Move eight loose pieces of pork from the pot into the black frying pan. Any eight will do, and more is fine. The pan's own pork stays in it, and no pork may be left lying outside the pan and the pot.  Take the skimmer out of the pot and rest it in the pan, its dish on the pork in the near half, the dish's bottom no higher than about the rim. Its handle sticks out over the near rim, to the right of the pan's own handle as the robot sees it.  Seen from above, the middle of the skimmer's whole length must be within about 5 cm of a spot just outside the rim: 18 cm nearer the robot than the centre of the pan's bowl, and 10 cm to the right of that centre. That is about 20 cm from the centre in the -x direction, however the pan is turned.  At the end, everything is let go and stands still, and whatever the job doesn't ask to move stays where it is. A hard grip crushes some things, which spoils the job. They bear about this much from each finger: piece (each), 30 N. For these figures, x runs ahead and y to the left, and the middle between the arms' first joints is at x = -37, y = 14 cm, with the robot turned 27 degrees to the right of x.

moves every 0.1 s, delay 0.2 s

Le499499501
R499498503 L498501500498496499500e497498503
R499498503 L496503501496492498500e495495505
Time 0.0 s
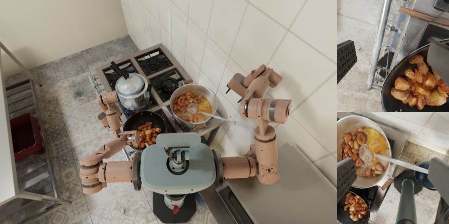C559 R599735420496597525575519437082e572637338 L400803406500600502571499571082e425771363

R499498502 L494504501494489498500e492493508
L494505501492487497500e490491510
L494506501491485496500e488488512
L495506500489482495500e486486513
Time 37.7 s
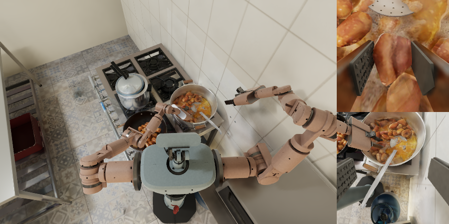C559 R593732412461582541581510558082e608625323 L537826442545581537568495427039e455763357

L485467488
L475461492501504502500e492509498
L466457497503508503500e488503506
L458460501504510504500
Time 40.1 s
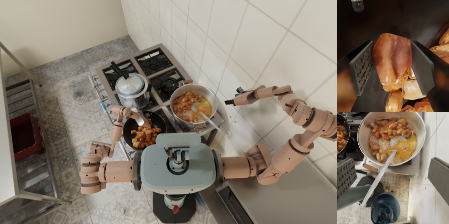C559 R593732412461582541581510558082e608625323 L457826425530591529555508417039e403784347

L500500500500500500518
L500500500500500500507
hold
hold
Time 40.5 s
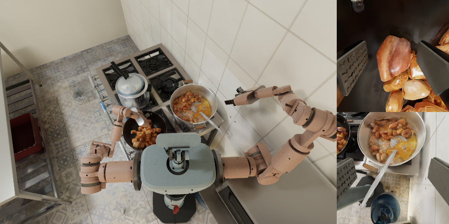C559 R593732412461582541581510558082e608625323 L457826425530591529555509417056e403784347

hold
L502492500
L503483500501500499500
L510468503502501497500
L515456504502501497500
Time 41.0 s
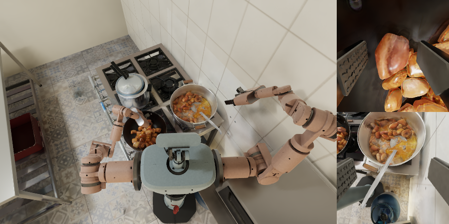C559 R593732412461582541581510558082e608625323 L457824425529591529554509417056e404783349

L524454507502501496520
L531458509503502495520
L545467515503502495506
L557474520502501496500
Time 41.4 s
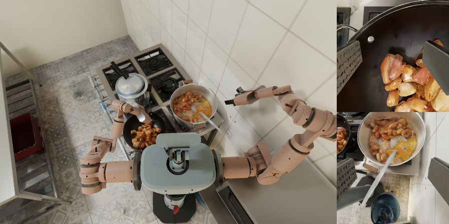C559 R593732412461582541581510558082e608625323 L465809427534589531553509416073e408779355

L565480522502501496500
L569484523502502495500
L569489520502502495500
L569492517502501495500
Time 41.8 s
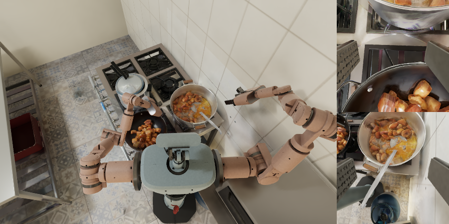C559 R593732412461582541581510558082e608625323 L488799437540585533553508416075e423771362

L565496506501502494500
L560498498501503493500
L543500495501502495500
L527501495501501497500e505496500
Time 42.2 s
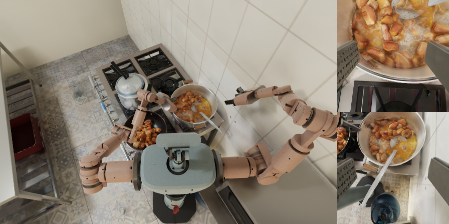C559 R593732413461582541581510558082e608625323 L518796443549580534552505415075e439764365

L513501497e498497503
hold
hold
hold
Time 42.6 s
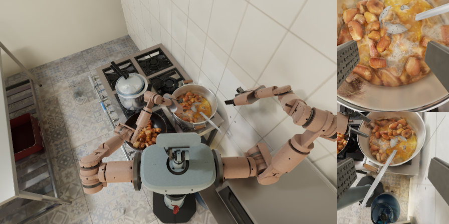C559 R593732413461582541581510558082e608625323 L525797442551579535550506414075e443762364

hold
L496505504500501503507
L492511507500502506506
L488523512499503510500
L485532517498504514500
L489533513499503510500e501478514
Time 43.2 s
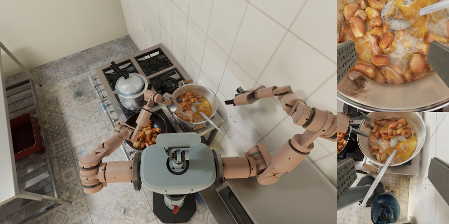C559 R593732413461582541581510558082e608625323 L521803445545583532548508413081e443759367

L497530507500502505500e498488508
L503526506
L510521506
L512519504
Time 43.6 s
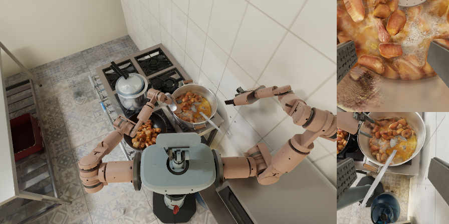C559 R593732413461582541581510558082e608625323 L519817449537588530544512411081e444752370

L510519503
L507518502
L505517501
L503513501
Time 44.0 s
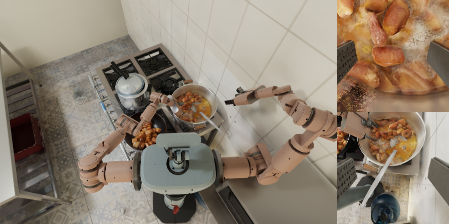C559 R593732413461582541581510558082e608625323 L523825451537588530544512411081e448748370

L502510500
L501505500
Le500494502
Le499495503
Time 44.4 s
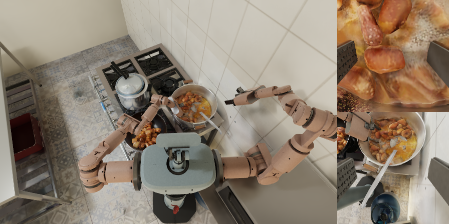C559 R593732413461582541581510558082e608625323 L524829451537588530544512411081e450746371

hold
hold
hold
L500500500500500500495
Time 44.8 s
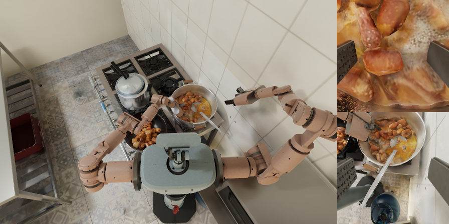C559 R593732413461582541581510558082e608625323 L524829451537588530543512411081e450745371

L500500500500500500495
L500500500500500500492
L500500500500500500492
L500500500500500500492
L500500500500500500492
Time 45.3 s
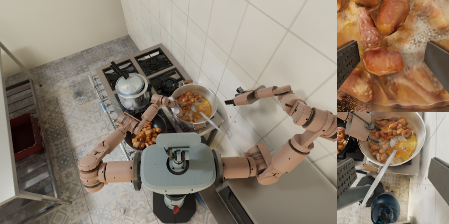C559 R593732413461582541581510558082e608625323 L524829451537588530543512411072e450745371

L500500500500500500492
L500500500500500500492
L500500500500500500492
L500500500500500500492
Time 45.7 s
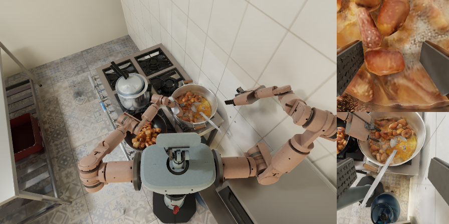C559 R593732413461582541581510558082e608625323 L524829451537588530543512411062e450745371

L500500500500500500492
L500500500500500500492
L500500500500500500492
L500500500500500500492
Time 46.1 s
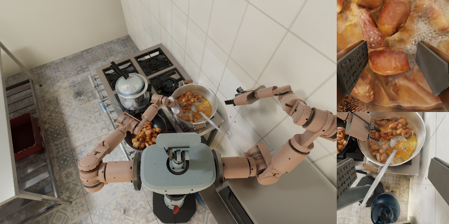C559 R593732413461582541581510558082e608625323 L524828451538588530543512411051e450745371

L500500500500500500492
L500500500500500500492
L500500500500500500492
L500500500500500500492
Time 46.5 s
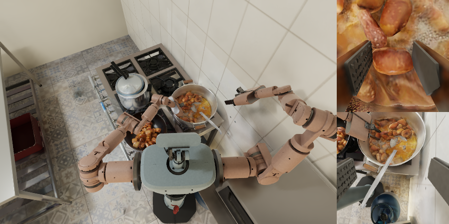C559 R593732413461582541581510558082e608625323 L524828452538588530543513411042e450745371

L500500500500500500492
L500500500500500500492
L500500500500500500495
L500500500500500500495
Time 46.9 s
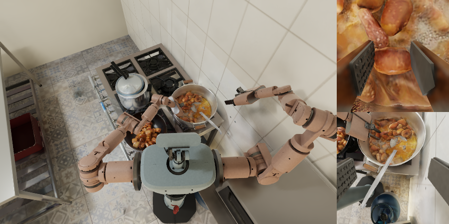C559 R593732413461582541581510558082e608625323 L524828452538588530543513411039e450745371

L500500500500500500506
hold
hold
hold
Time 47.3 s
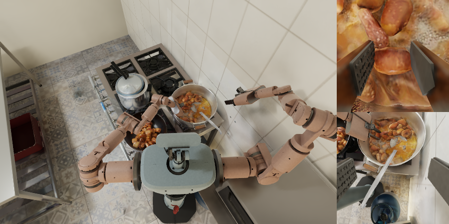C559 R593732413461582541581510558082e608625323 L524828451538588530543513411039e450745371

L499493500
L499485499
L495478498
L493473498
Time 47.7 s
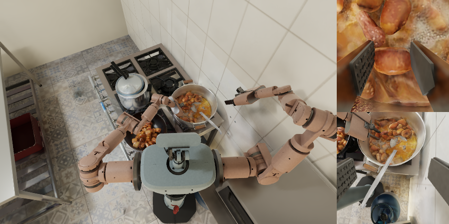C559 R593732413461582541581510558082e608625323 L524825451537588530543512411039e448746371

L485470495
L480464493500500499500
L474457497500495494500
L469451501499490489500
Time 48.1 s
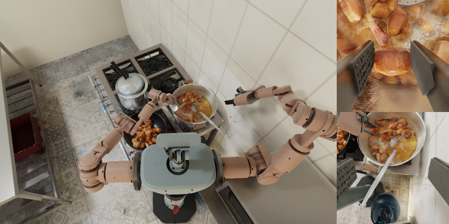C559 R593732413461582541581510558082e608625323 L519812449538588530544511411039e440751372

L466467500499493492500
L465483498500496495500
L455495490500498499500
L443505484
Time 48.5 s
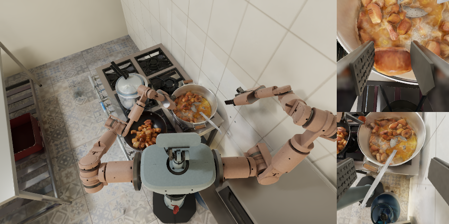C559 R593732413461582541581510558082e608625323 L506797447545583534553505416039e425758371

L437509480500500503500e463529482
L434511477500499504500e464528479
L435514475499499504500
L434516474499500505500
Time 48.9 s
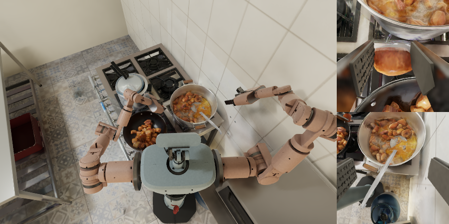C559 R593732413461582541581510558082e608625323 L482799438542584534553507416039e409767366

L437519478499499505500
L441522480498499506500e465514476
L454529486498499505500e477514477
L468534491498499504500
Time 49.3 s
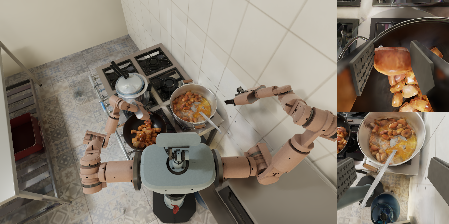C559 R593732413461582541581510558082e608625323 L456806427536588532553509416039e393774357

L477538493498499504500
L482541495498498503500
L487533496498499502500
L492524497498499502500
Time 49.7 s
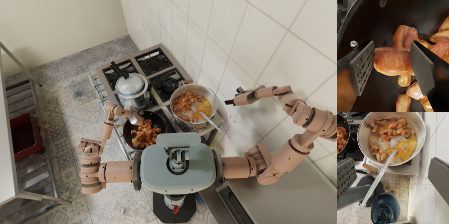C559 R593732413461582541581510558082e608625323 L446820424531590530555509417039e387779349

L496512499
L499503500
hold
hold
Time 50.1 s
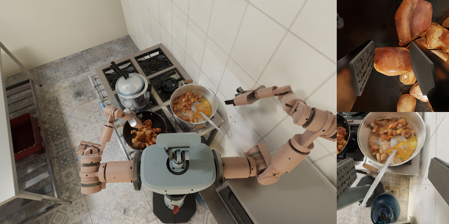C559 R593732413461582541581510558082e608625323 L444826424529591529555509417039e386781345

L500500500500501500518
L500500500500500500518
L500500500500500500507
hold
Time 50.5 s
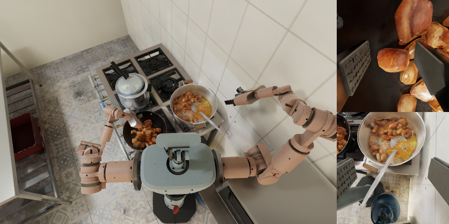C559 R593732413461582541581510558082e608625323 L444827424529591529555509417056e386781345

hold
hold
L502492500
L504483501501500499500
L510468503502501497500
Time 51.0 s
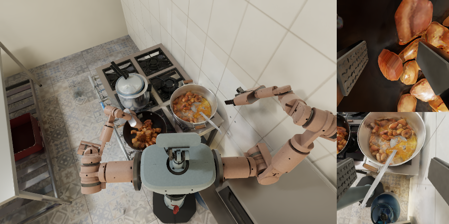C559 R593732413461582541581510558082e608625323 L444827423529592528555508417056e386780347

L515456503502501497500
L523455507503501497520
L529459509503502496520
L543469513502502496506
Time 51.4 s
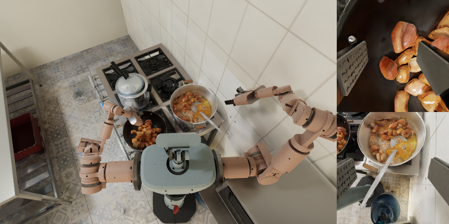C559 R593732413461582541581510558082e608625323 L450811424533589530554509416070e390777352

L554477518502502496500
L563482522502501496500
L568485524502501497500e561488515
L571487522502502497500e563486511
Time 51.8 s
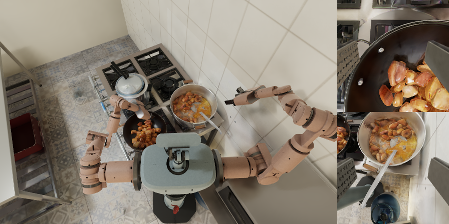C559 R593732413461582541581510558082e608625323 L470801433538586533553508416076e404772361

L572489520501501496500
L570492516501501495500
L569495512502502495500
L564498501501503495500
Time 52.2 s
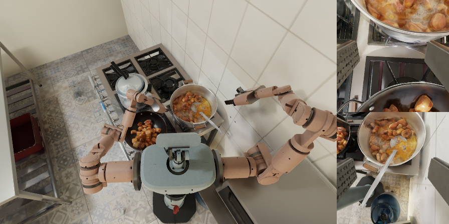C559 R593732413461582541581510558082e608625323 L498797443543583534554507416076e426766366

L559499492501503494500
L542500491501502495500
L527500492500501497500
L512502495
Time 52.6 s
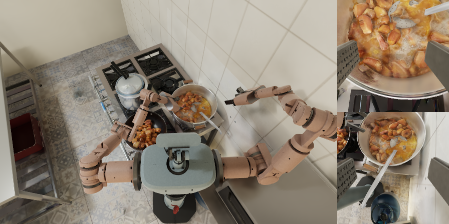C559 R593732413461582541581510558082e608625323 L522795443551579535551505414076e439762366

L503500498
hold
hold
L503505503503503501506
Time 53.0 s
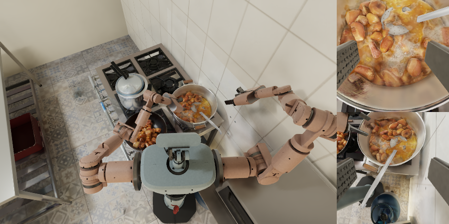C559 R593732413461582541581510558082e608625323 L524796443551579535551505414076e441762365

L506510507505506502506
L511521511507511503500
L516529515510514504500
L517531514507509503500e501489507
L517531511504505502500e505486508
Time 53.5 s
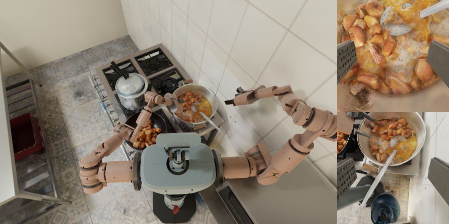C559 R593732413461582541581510558082e608625323 L528805447553577536536517409081e442760366

L514526508502503501500
L514521504
L512520503
L511520502
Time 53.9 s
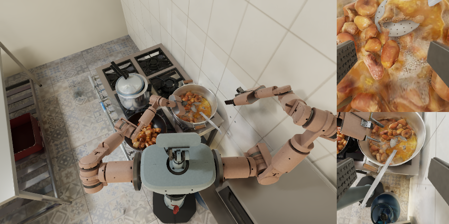C559 R593732413461582541581510558082e608625323 L534816451553577536531521407081e445756367

L507519501
L505518500
L504514500
L503510500
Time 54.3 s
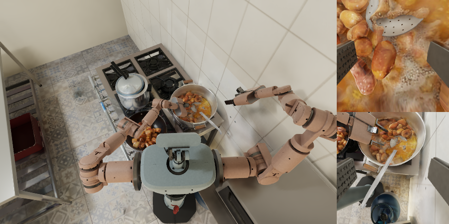C559 R593732413461582541581510558082e608625323 L538826452553577536531521407081e450752368

L502504500
hold
hold
hold
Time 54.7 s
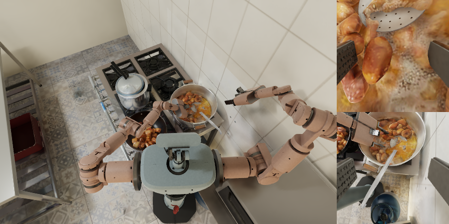C559 R593732413461582541581510558082e608625323 L538829452553577535531521407081e452749368

L500500500500500500495
L500500500500500500495
L500500500500500500492
L500500500500500500492
L500500500500500500492
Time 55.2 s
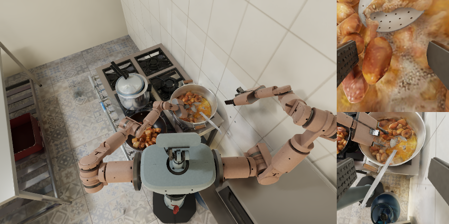C559 R593732413461582541581510558082e608625323 L538829452553577535531521407076e452749368

L500500500500500500492
L500500500501500500492
L500500500500500500492
L500499501500500500492
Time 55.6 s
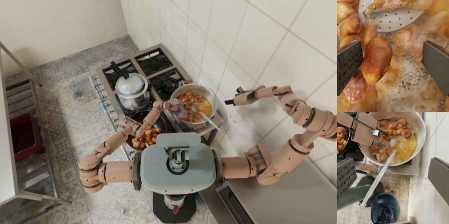C559 R593732413461582541581510558082e608625323 L539828452553577536531522407064e452749368

L500500500500500500492
L499501500500500500492
L500500500500500500492
L500500500500500500492
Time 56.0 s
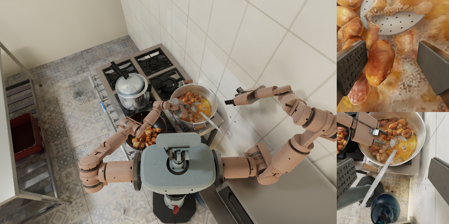C559 R593732413461582541581510558082e608625323 L539828452553577536531522407054e453749368

L500500500500500500492
L500500500500500500492
L500500500500500500492
L500500500500500500492
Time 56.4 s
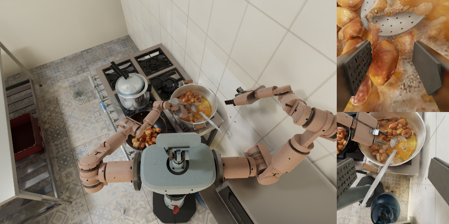C559 R593732413461582541581510558082e608625323 L539828452553577536531522407043e453749368

L500500500500500500492
L500500500500500500492
L500500500500500500492
L500500500500500500492
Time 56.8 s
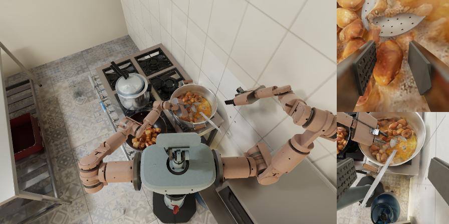C559 R593732413461582541581510558082e608625323 L539827452553577536531522408033e453749368

L500500500500500500492
L500500500500500500492
L500500500500500500492
L500500500500500500492
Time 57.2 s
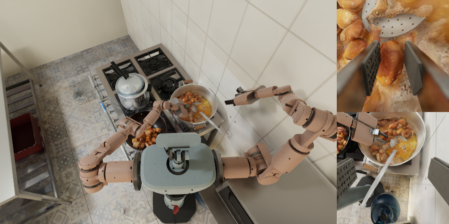C559 R593732413461582541581510558082e608625323 L539827452553576536531522408024e453749368

L500500500500500500492
L500500500500500500492
L500500500500500500492
L500500500500500500492
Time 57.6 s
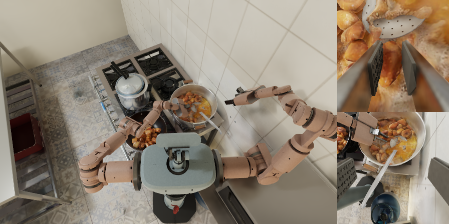C559 R593732413461582541581510558082e608625323 L540827453554576536531522408018e453749368

L500501500500500500494
L500500500500500500495
L500500500500500500495
L500500500500500500495
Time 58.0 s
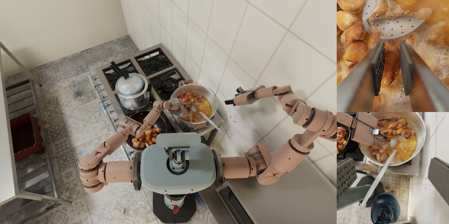C559 R593732413461582541581510558082e608625323 L540827452554576536531522408016e453749368

L500500500500500500506
hold
hold
hold
L500500500500500500540
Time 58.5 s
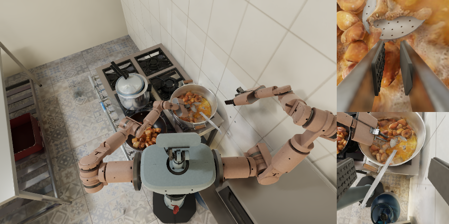C559 R593732413461582541581510558082e608625323 L540827453554576536531522408016e453749368

L500500500500500500540
L499501500500500500516
hold
hold
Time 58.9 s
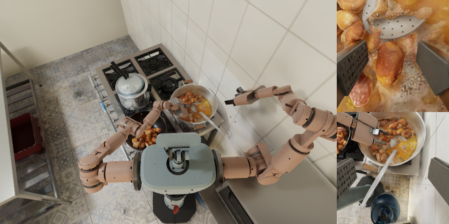C559 R593732413461582541581510558082e608625323 L539827452554576536531522408055e453749368

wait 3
L500500500499498499500
L500500500498495499500
L499500501498494499500
L499500501498494498500
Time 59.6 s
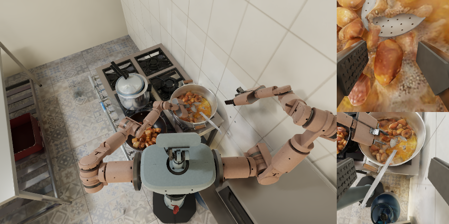C559 R593732413461582541581510558082e608625323 L539828452553577537535519408055e452750367

L500500501498494498500
L499501501498493498500
L500500501498493498500
L500501501498494498500
